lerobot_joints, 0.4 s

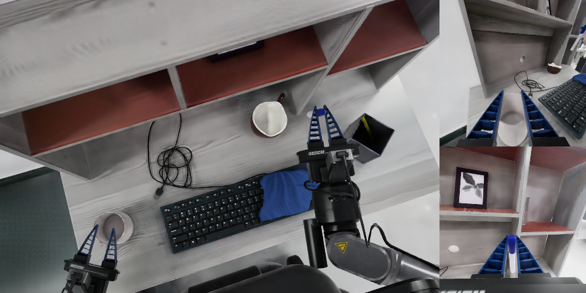R joints 16 -53 37 -132 80 63 9, 366 -292 302, 98 -18 5, -19 -98 10, 15. L joints 27 22 1 -86 -33 -54 45, 281 246 128, 87 -50 -4, -50 -87 0, 36. Camera 200 -18 1065, 21 -7 -98, -30 -95 0
{"right_j1.pos": 15.6, "right_j2.pos": -52.5, "right_j3.pos": 37.3, "right_j4.pos": -131.8, "right_j5.pos": 80.5, "right_j6.pos": 62.5, "right_j7.pos": 9.1, "right_grip.pos": 15, "left_j1.pos": 27.1, "left_j2.pos": 22.5, "left_j3.pos": 1.1, "left_j4.pos": -85.6, "left_j5.pos": -33.0, "left_j6.pos": -54.1, "left_j7.pos": 45.3, "left_grip.pos": 36}

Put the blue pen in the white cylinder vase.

{"right_j1.pos": 16.6, "right_j2.pos": -57.8, "right_j3.pos": 43.3, "right_j4.pos": -131.4, "right_j5.pos": 85.2, "right_j6.pos": 57.8, "right_j7.pos": 13.7, "right_grip.pos": 0, "left_j1.pos": 27.1, "left_j2.pos": 22.5, "left_j3.pos": 1.1, "left_j4.pos": -85.6, "left_j5.pos": -33.0, "left_j6.pos": -54.1, "left_j7.pos": 45.3, "left_grip.pos": 36}
